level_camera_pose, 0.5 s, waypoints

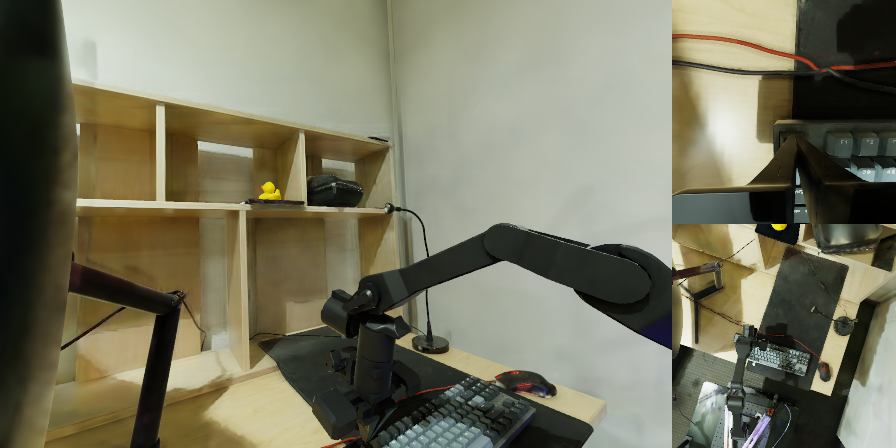R 36 317 455, -13 97 18, 81 0 59, 0. Camera 373, 0 -6 100, 100 4 0
R509579364487597518581500559000

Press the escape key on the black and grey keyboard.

R511561361486597519581500559086
